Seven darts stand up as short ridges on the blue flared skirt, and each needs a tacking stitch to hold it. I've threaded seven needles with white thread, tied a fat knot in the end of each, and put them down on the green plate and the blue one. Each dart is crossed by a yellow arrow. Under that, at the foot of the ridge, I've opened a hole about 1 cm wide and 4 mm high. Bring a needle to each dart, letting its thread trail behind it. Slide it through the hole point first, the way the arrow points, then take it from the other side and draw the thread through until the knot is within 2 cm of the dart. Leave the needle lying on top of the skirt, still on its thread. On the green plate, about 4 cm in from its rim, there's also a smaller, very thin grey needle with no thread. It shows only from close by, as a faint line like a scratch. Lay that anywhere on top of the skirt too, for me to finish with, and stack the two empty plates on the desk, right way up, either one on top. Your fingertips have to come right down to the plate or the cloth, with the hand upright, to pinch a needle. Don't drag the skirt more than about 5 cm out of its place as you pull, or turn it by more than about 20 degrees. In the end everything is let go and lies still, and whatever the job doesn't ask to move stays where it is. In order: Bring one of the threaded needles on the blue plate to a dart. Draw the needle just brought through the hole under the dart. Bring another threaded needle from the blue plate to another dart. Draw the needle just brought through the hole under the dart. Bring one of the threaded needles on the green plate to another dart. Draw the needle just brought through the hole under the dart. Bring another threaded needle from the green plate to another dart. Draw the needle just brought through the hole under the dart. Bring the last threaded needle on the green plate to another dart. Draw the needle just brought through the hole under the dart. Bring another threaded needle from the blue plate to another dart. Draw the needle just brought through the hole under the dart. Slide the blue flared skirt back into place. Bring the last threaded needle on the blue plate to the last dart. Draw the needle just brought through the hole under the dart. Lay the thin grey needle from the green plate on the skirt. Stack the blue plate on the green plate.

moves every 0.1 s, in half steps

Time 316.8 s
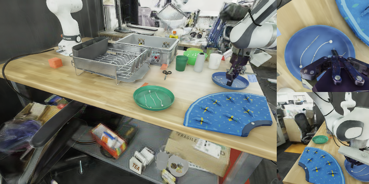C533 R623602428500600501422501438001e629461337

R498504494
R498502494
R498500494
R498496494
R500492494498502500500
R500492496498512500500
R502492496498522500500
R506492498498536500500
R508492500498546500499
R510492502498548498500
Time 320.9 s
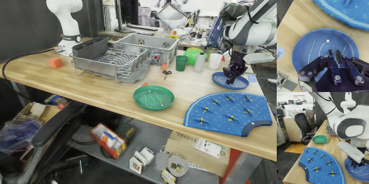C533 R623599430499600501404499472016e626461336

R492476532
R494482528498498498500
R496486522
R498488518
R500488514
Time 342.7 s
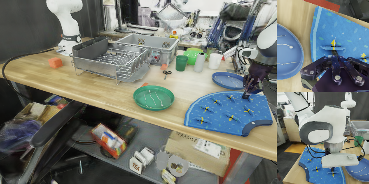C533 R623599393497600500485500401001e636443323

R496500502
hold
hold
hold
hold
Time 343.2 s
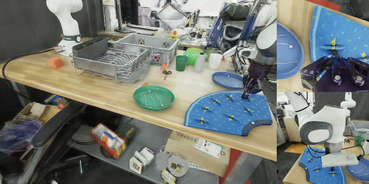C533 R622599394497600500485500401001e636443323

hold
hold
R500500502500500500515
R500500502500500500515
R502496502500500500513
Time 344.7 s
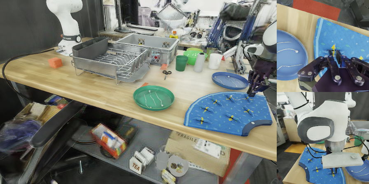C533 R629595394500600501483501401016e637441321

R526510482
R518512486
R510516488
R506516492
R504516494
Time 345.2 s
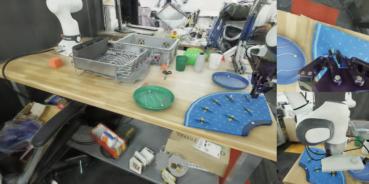C533 R631596393500600500483501402016e637441321

R504516494
R504516496
R504516496
R504516496
R502514498
R500510500
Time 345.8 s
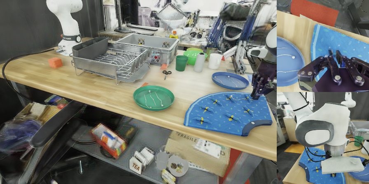C533 R632597392500600500484500401016e638441321

R498506502
R496502506
R496500508
R496498508
R498500506
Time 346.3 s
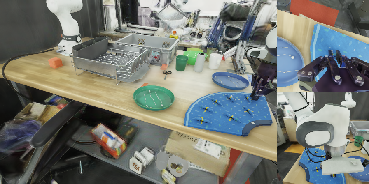C533 R632597392500600499485499401016e638442322

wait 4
R498502500
R498506500
R498508500
R498510500
R500512500
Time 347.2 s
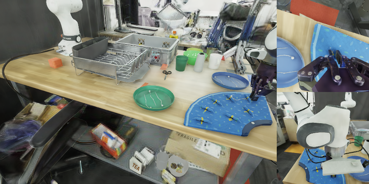C533 R632599392500600499485499401016e638443322

R500510500
R500508500
R500506500
hold
hold
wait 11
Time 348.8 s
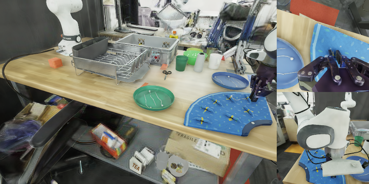C533 R632600392499600499485499401016e638443323

R500504500500500498484
R500502500500500498484
R500506498500500498487
R500506494
R500506494
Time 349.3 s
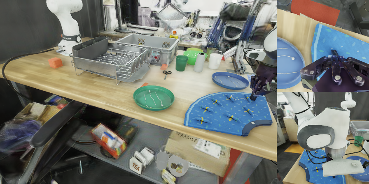C533 R632600393500600500485500401001e638444324

R500506494
R504502494
R508498494
R516496494498498498500
R526492494498496498500
R536490494498492498500
R546488496498488498500
R540488494498490500500
R536492494498490500500
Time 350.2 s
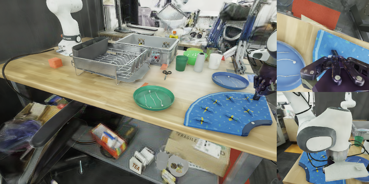C533 R636600393500600500488500401001e640444324

R530494494498490500500
R524498496498488500500
R518498496498490500500
R520500496498492500500
R522504496498492500500
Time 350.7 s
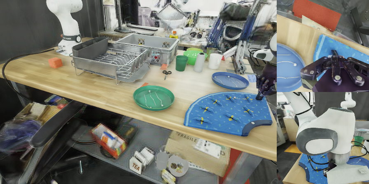C533 R639600393500600501491501400001e641444323

R520506496498494500500
R520504496
R518502494
R516502494
R514506494
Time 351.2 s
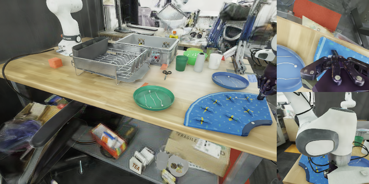C533 R641600393500600501492501400001e642444324

R512504494
R510504494
R500500500500500500500
hold
hold
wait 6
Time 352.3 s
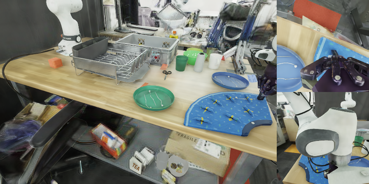C533 R641600393500600501492501400001e643444323

hold
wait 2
R500496500
R500494500500504500500
R504492502500516500500
R508490502498528500500
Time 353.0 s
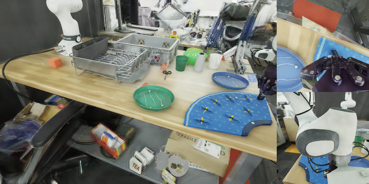C533 R641600393500600501490501401001e643444323

R512490504498544500500
R516490506498556500500
R518490506498564500500
R516492506498568500500
R512492506498560500500
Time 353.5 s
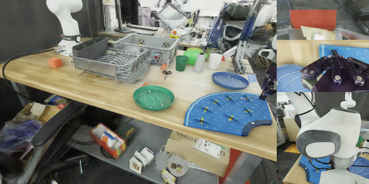C533 R644600394500600501454500411001e642444324

R510492506498552500500
R506492504498536500500
R504492502498524500500
R502492500498512500500
R500492500498508500500
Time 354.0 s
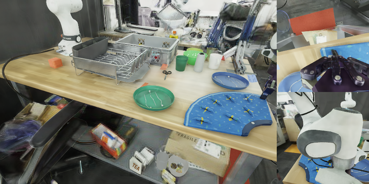C533 R645600395500600501439501421001e641444324

R500492500
R500492500
R498492498
R498492500
R498492500
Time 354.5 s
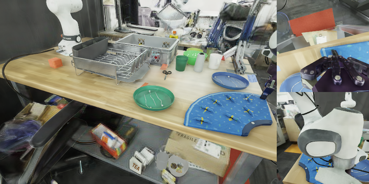C533 R645600395500600500436500423001e639444324

R498494500
R500494498
R500494498
R500494498
R500494498
R500494498
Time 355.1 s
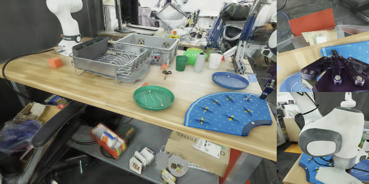C533 R645600395500600500437500423001e639444324

R500494498
R500496498
R500496496
R500498496
R500500496
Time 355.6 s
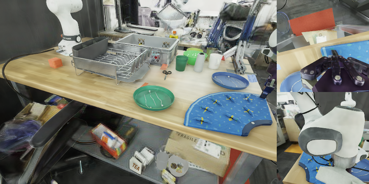C533 R645599395500600500437500422001e639444324

R500500496
R500500496
R500500496
R500500496
hold
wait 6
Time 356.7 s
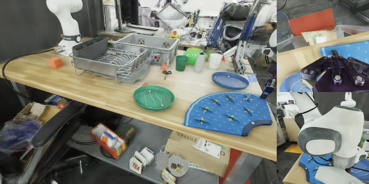C533 R645599395500600500437500422001e639444324

R502502502500500500515
R502502502500500500515
R500494502500500500513
R500488502
R498472518500510500500
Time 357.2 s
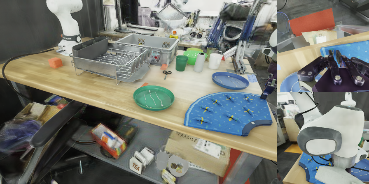C533 R645598395500600500437500423016e639444323

R494460534500522500500
R490456564498544500500
R485456592498560500500
R477472620498576498500
R473490640498586498500
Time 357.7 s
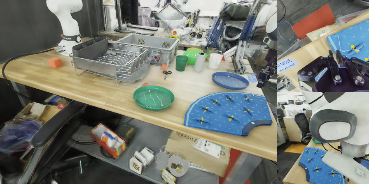C533 R643589407499600501416500446016e636443323

R475512648496590498500
R479530652496590498500
R485544640496580496500
R489550626496570496500
R491554596496550496500
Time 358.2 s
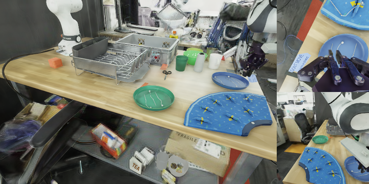C533 R640588427498600501400498490016e631453331

R495552570496534496500
R496550544496520496500
R498544528496512496500
R498536518496508496500
R498530514496504496500
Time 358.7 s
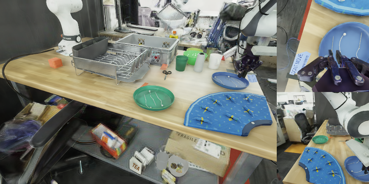C533 R639593434498600501400498504016e629460336

R498524512496504496500
R498522510
R498520510
R496520510
R496520508
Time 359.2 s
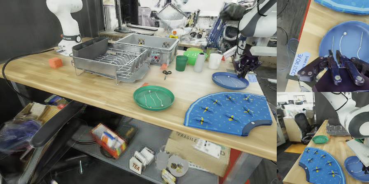C533 R639594435499600500400499505016e629462337

R498516508
R500510504
R502502502
R504496500
R502494498
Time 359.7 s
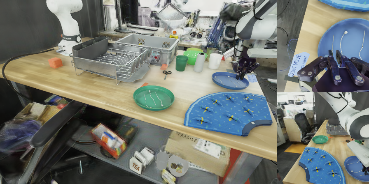C533 R639596436500600499400500506016e628465338

R502494496
R500496496
R500496496
R500496496
R500496496
R500496496
R500496496
R500496496
R500496496
R500496496
R500496494
R500498494
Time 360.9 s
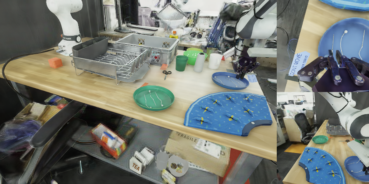C533 R639596437500600499400500506016e628464338

R500500494
R500500496
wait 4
R500504502
R500506500
R500510500
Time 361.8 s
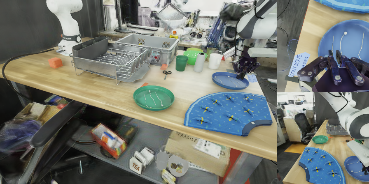C533 R639596436500600499400500505016e628464338

R500516502
R500520502
R502524504
R502528506
R504530510
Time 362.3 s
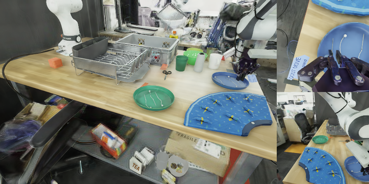C533 R638597434499600498400500506016e628464338

R504532512
R504532514
R504530514
R504528516
R504524516
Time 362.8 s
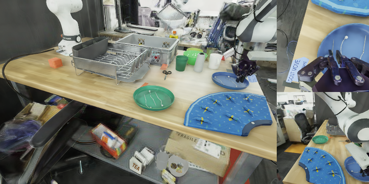C533 R639599433500600498400500506016e628465339

R504522518
R504520518
R504520518
R504520518
R504520518
R502518516
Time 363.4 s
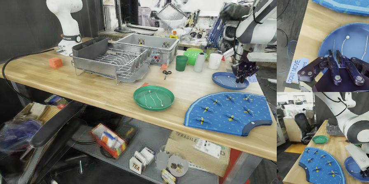C533 R639601434500600498400500506016e628466339

R500512514
R500506514
R500504510
R500504504
hold
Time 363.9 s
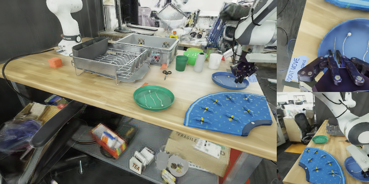C533 R639602436500600500400500505016e628467340

R500502496
R500502496
R500502496
R500504496500500500484
R500504496500500500484
R498504496500500500487
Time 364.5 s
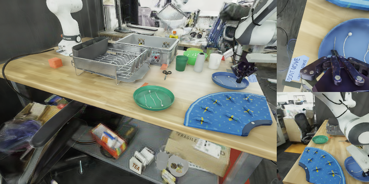C533 R640602436500600500400500505002e628467340

R496504496
R496504496
R496504496
R496494496
R496486496
R496464496
R496440496
R496412496
R498386494
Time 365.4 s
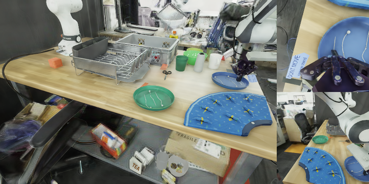C533 R639598437500600501400500505001e628466339

R490376480498492500499
R482376466496484500499
R462398440496464498499
R447418418496446496499
R423444395498424496499
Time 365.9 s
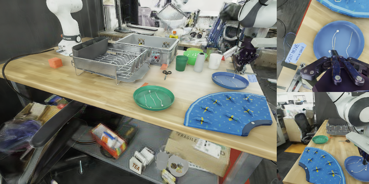C533 R633584435499600501401499486001e627456333

R405460381498410498499
R389466369500394498499
R383468361502384498499
R379466357504376498499
R381464357506374498499
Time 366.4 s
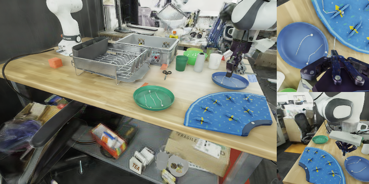C533 R611584418498600499427498432001e625447325

R389462361506376500499
R397462367506380500499
R415466383506394498499
R433472398506404498499
R463484422506424498499
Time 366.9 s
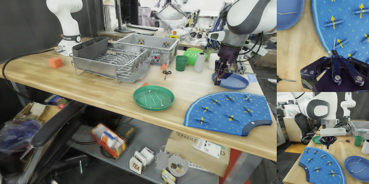C533 R587583395496600497496497400001e623440317

R486494442506440498499
R518506466506462498499
R538514482506478496499
R548522494506488496499
R550532502506492498499
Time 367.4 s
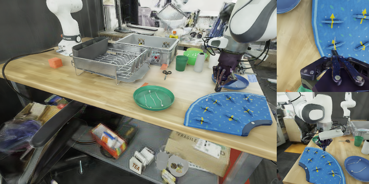C533 R588588390497600498516498401001e623440317

R544536504504494498499
R538538504504496498499
R528532504504496498499
R518524504504496496499
R512512504504496496499
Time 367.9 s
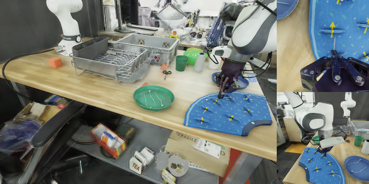C533 R592596389496600497516498401001e624443321

R508502508504496498499
R506494510506498498499
R506488510506498498499
R506488510504498498499
R506486508
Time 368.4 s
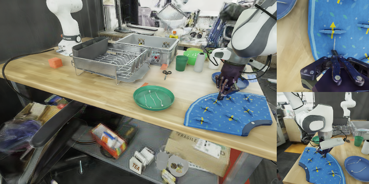C533 R593598389496600498517498401001e624444322

R506486508
R506488506
R506488504
R504490500
R502490498
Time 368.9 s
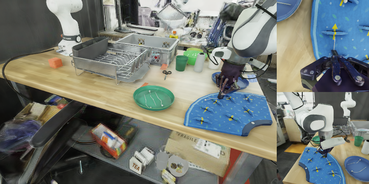C533 R593597391497600499518499402001e624444322

R500492498
R500494496
R500496494
R502498492
R502500490
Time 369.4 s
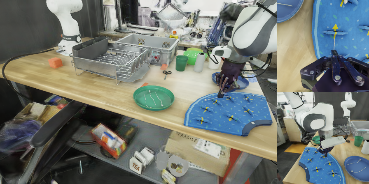C533 R593596391497600500517500402001e624444322

R502500492
R500500494
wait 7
R498502500
R498506500
R496508502
R496510502
R496514504
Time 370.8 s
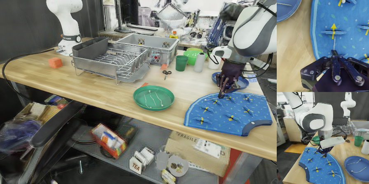C533 R593596390497600499518500402001e624444322

R498516504
R498520504500498500499
R498522504
R498524506
R498524506
R498522508
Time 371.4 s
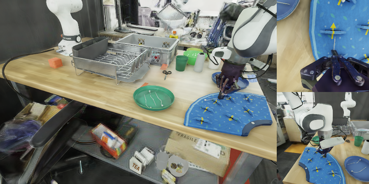C533 R593597390498600499518499402001e624444322

R498520510
R498520510
R498518510
R498516512
R496514514
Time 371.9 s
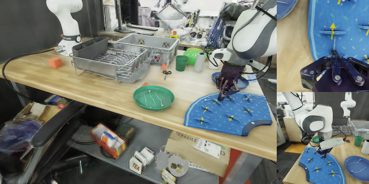C533 R593599389498600498518499402001e624445323

R498508514
R500504510
R500500506
hold
hold
